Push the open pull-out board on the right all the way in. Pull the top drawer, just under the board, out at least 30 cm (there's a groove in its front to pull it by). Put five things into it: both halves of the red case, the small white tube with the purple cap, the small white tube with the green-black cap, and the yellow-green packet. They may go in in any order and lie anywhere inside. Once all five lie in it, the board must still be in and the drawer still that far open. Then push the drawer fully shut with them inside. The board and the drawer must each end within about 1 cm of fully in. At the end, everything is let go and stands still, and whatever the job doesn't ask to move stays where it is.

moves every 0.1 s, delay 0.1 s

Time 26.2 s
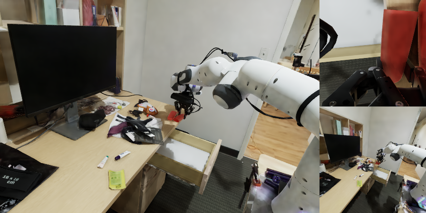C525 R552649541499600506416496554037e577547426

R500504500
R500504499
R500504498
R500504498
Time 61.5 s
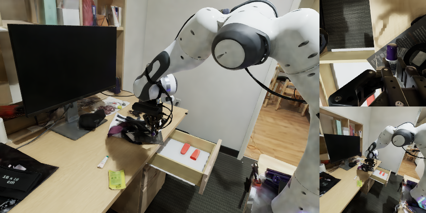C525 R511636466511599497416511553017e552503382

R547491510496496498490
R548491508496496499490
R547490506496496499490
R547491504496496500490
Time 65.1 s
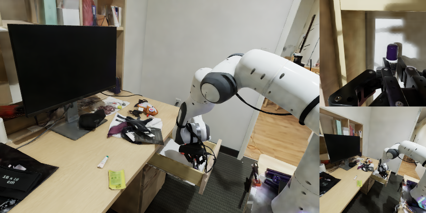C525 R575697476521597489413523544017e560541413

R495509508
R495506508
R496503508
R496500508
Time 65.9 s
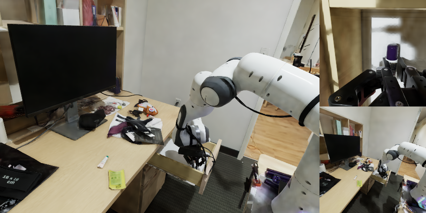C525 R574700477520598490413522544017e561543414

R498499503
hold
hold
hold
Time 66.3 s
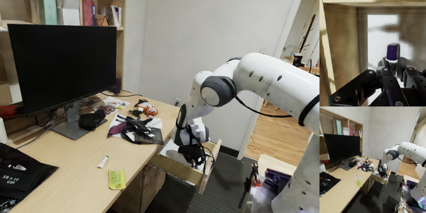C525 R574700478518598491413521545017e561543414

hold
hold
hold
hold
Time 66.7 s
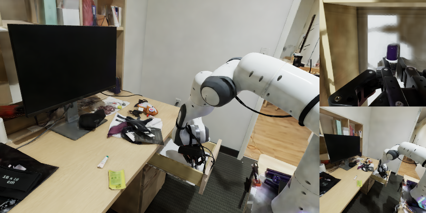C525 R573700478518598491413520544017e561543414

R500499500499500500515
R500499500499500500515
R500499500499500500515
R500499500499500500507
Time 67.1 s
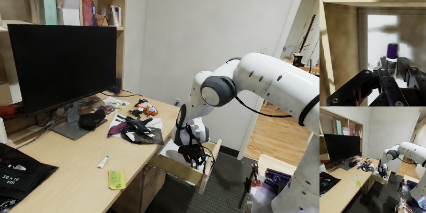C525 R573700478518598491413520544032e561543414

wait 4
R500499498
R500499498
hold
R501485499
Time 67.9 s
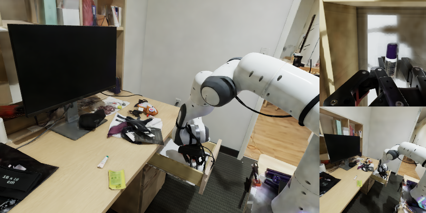C525 R573700478518598490413520544032e561543414

R501470500
R502451499
R503436497
R504424493
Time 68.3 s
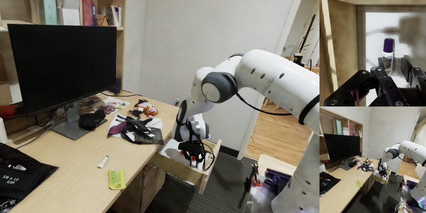C525 R572692481517598491412519544032e561536413

R504419489
R505418486
R506418484
R503420482
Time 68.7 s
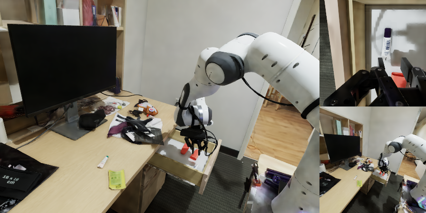C525 R572669482517598490412519544032e561519409

R501421482
R488427477501500499500
R477432472501500499500
R468449468501499500500
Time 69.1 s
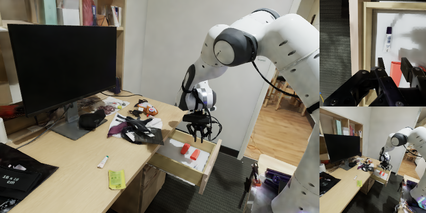C525 R569648480516598490411519542032e562504400

R463464466
R465476469502500499500
R466486471502500499505
R466490474503499499505
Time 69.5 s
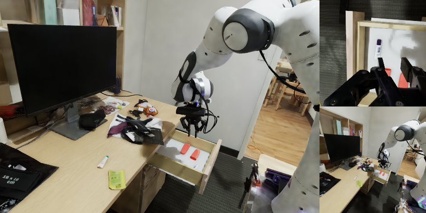C525 R556639471514599491410517539033e562496391

R466492476
R464493476503499500500
R462493476
R462494476503500501500
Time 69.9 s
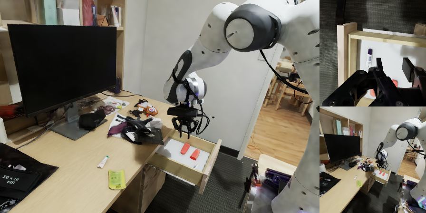C525 R544638465514599492408516537037e560494386

R461494476503500501500
R459494477503500501500
R459494479503500501500
R457494480503499502505
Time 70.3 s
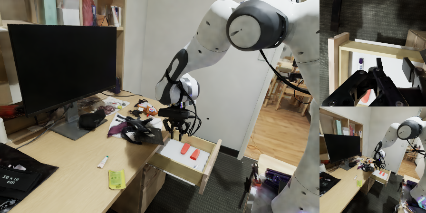C525 R532637457512599492407514535037e558493381

R456494481503499502505
R456495481503499501500
R455495481503500501500
R455495480503500501500
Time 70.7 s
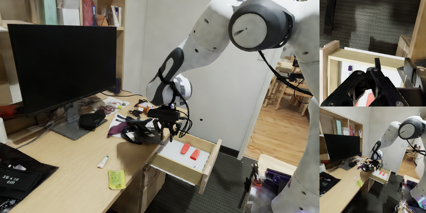C525 R519636451509599494406511532042e557493377

R456496481503500501500
R457497481503500501500
R456498481503500500500
R457499481503499500500
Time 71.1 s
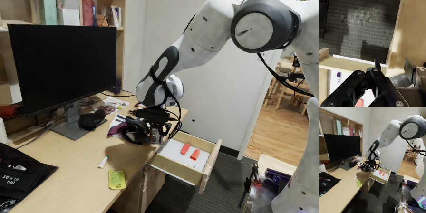C525 R506634444506600495405508530042e555493373

R456501481503499500505
R456502482503499500505
R457504483503500499500
R456504483504500499500
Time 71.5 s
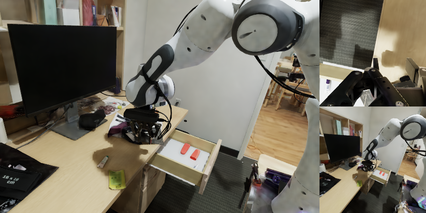C525 R493632437504600495404505527047e554495370

R455504483504499499500
R455504482504499499500
R454505482503499500500
R454505482503499500500
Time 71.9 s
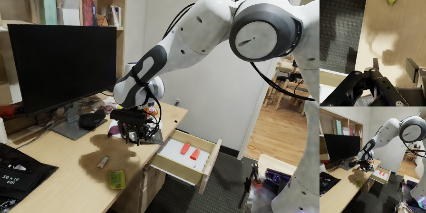C525 R481631431502600496403503524047e551498368

R455505482503500500500
R454506482504500500505
R455507481504500500505
R457509482504499499500
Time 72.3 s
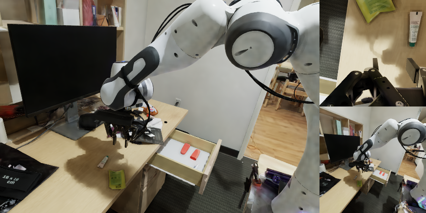C525 R468630425500600497402501522052e548501366

R467510487503500499500
R475517491503501499500
R482522495503501499500
R486525496503501499500
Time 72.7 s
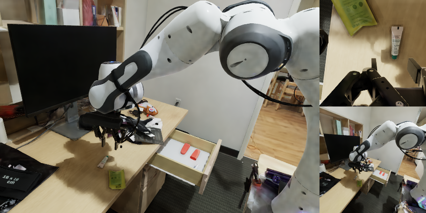C525 R461632421499600498402500520052e546506365

R488524496503501499500
R488522497502502499500
R488519497502502500500
R488517498502502500500
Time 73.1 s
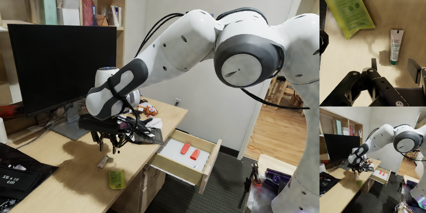C525 R459637420501600498402501519052e544510364

R488517497502502501500
R488517497502502501500
R489515497502503501500
R490513498502503501500
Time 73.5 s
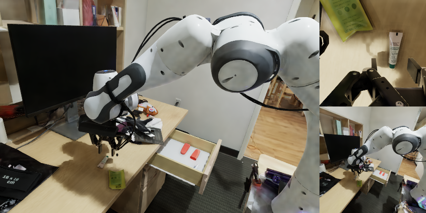C525 R458639420501600499402501518052e543512365

R491510498502503501500
R491509498502503501500
R492508498501502501500
R492508498
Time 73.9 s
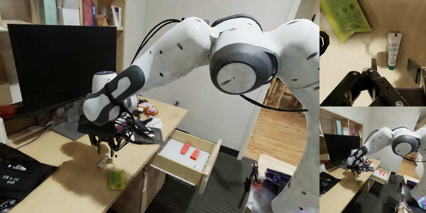C525 R457640420501600499402501519052e542513365

R493508499
R495506500
R497504501
R498501501
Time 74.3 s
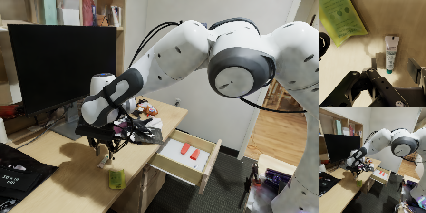C525 R456642419501600499402501521052e542515365

hold
R500498500
hold
hold
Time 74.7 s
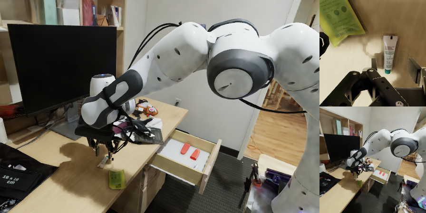C525 R456642420500600500402500521052e542515365

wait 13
R502500500
hold
hold
hold
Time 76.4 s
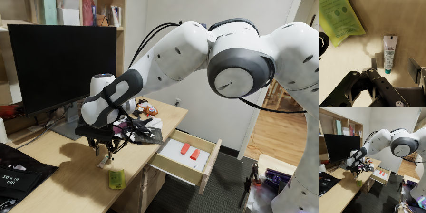C525 R456642419500600499402501521052e542515365

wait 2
R499503501
R499506501
R498507501
R498510503501500500500
R497512504
R496513505
R496515505
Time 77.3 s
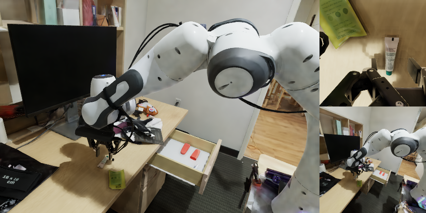C525 R456643419500600499402501521052e542515365

R495516505
R494514505
R493514505
R492513505
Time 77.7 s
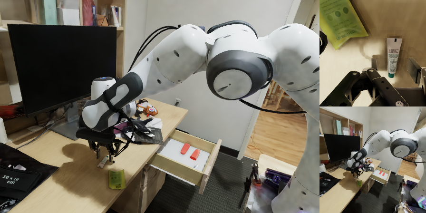C525 R457645419501600499402501521052e541516365

R492514505
R491515506
R491515506
R491515506
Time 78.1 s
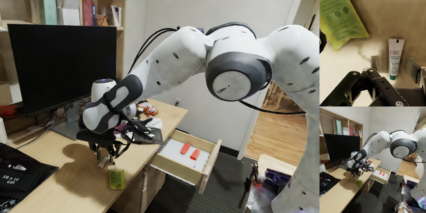C525 R457647419501600499402501521052e541517365

R490515505
R490516505
R490516505
R490516505
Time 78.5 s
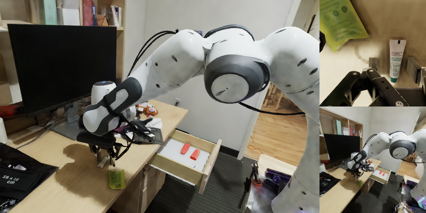C525 R457649419501600500402501521052e541519366

R490516505
R490516505
R491518504
R492520504
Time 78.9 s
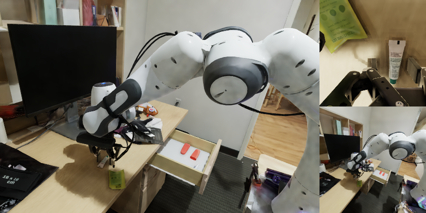C525 R457649419501600500402501521052e540519366

R493522504
R500500500
hold
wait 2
R500500500500500500460
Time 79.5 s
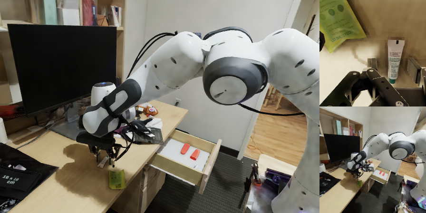C525 R456649419501600500402501521052e540519366

R500500500500500500460
R500501499500500500460
R502502500500500499462
R502503500500500499472
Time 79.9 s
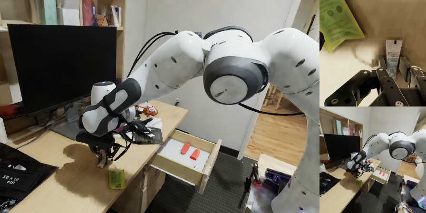C525 R456649419500600500402500521019e540519366

R502500501500500499481
R502500501500500499484
R502500501500500499485
R502500501500500499485
R502500501
R502500501
R502500501
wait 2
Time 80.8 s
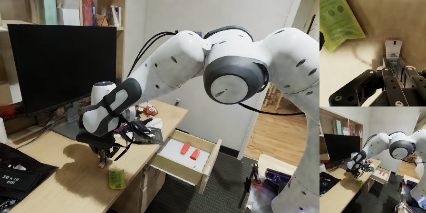C525 R456649419500600500402500521015e540519366

hold
hold
hold
hold
hold
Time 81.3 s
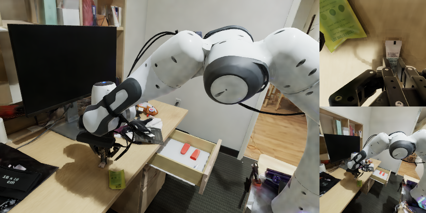C525 R457649419500600500402500521015e541519366

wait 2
R499486500
R499472500
R505455507
R513443513500502500490
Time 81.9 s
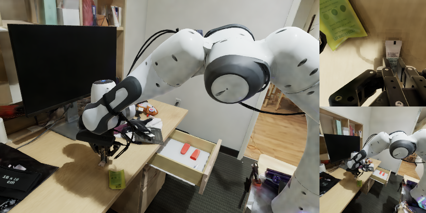C525 R456644420501600500402501521015e542516365

R526452521
R535465525500503500490
R539480526500503500490
R541492526500503500490
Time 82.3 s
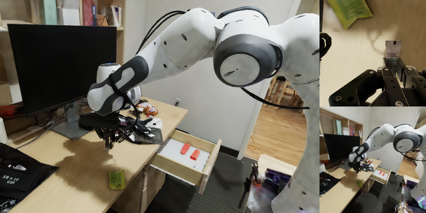C525 R463632428501600500403501524015e545507366

R539498528500503501490
R535500529500503502490
R533500531501503503490
R532499532501503504490
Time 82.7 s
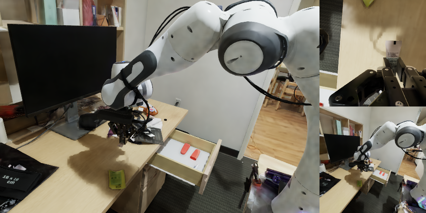C525 R476632436504600499404504528015e548503369

R530498531501503504490
R529498531501503504490
R529497532501503504490
R527497532502503505490
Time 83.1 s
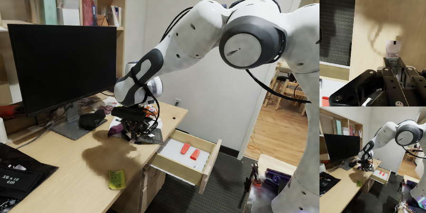C525 R487633445505600498405505531015e550501373

R528498532502503505490
R529498532502503505490
R529498531501503504490
R530498531502503504490
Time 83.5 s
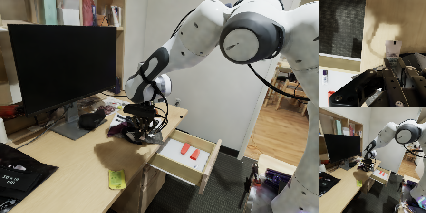C525 R498633454504600498406505534015e552499377

R531499531502503504490
R531499529502503505490
R532499528502503505490
R534499528502503504490
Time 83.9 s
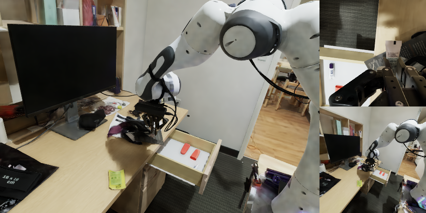C525 R510634462504600498407505537015e555498381

R533499527503502504490
R534499526503502504490
R535500525503502504490
R535500524503502504490
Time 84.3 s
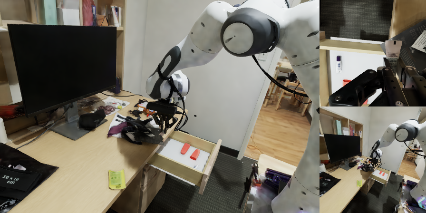C525 R522635469504600497408505539015e558497385

R536500523503502504490
R538500523503502504490
R537500522503502504490
R538500522503502503490
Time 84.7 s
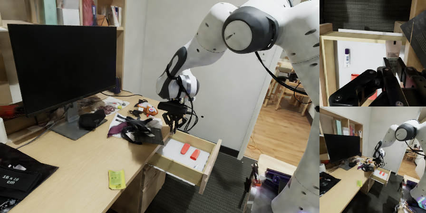C525 R535637474503600497409504541015e561496390

R538500522503502503490
R537500521504501503490
R537502522504501503490
R538505522504501503490
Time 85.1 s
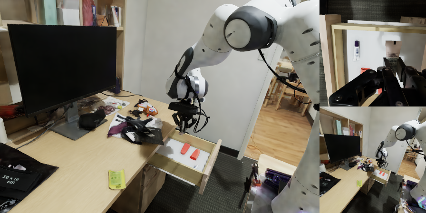C525 R548638478503600496410504542015e564495394

R536507521504502503490
R533516521504502503490
R529526520504501503490
R524532520504501502490
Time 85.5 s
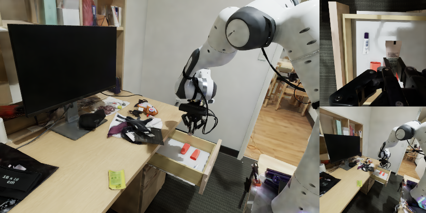C525 R560641481502600496410503544015e567496399

R517542518504501501490
R510548518504500501490
R503551518505500501490
R499554519505500501490
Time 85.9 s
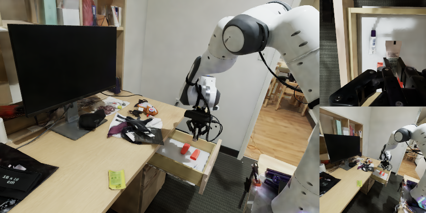C525 R566652481501600495411503545015e567502404

R497555520505500501490
R495554520505500501490
R495555520505500502490
R495556520505500502490
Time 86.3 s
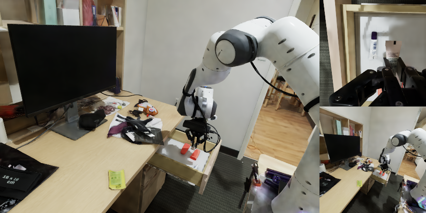C525 R566666481502600496410504544015e566512410

R496554519504500502490
R497555519504501502490
R496554519504501502490
R496551518505501502490
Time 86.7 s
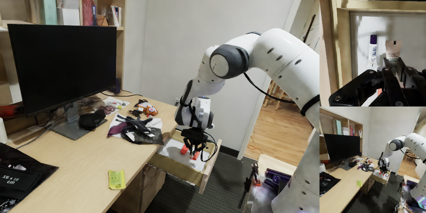C525 R566680482502600495410504544015e565523414

R495541518505501502490
R495536517505501502490
R495530517505501502490
R495527516504501502490
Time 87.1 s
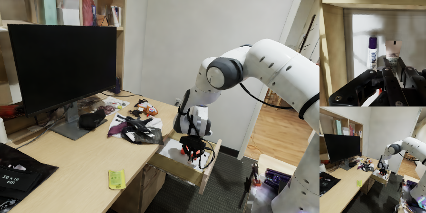C525 R566690482502600496410504544015e565532417

R496524515504501502490
R496522514504501502490
R496520513504502503490
R496519513504502503490
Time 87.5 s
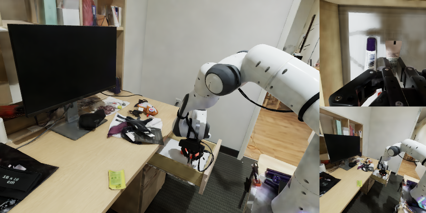C525 R566694483503600496410504543015e565537417

R497518513504502503490
R497518513504502502490
R497515513504502502490
R497512512504502502490
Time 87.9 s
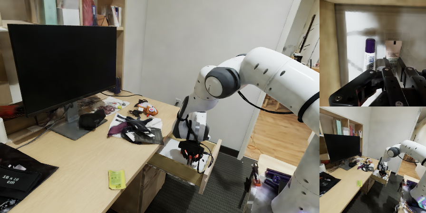C525 R566697483502600496410504543015e566539418

R497510512504502502490
R497508511504502502490
R497507511504502502490
R498507511504502502490
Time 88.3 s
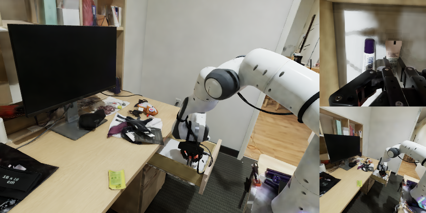C525 R566698484502600497410503543015e566541418

R498507509503502502490
R499506506502501501490
R499503504
R499501501
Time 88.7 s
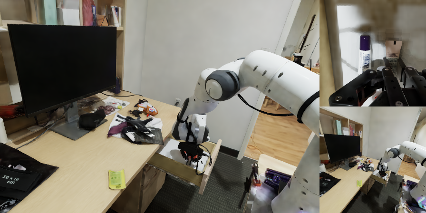C525 R566700486501600499411501545015e567542419

hold
R499499499
R500498499
R501498499
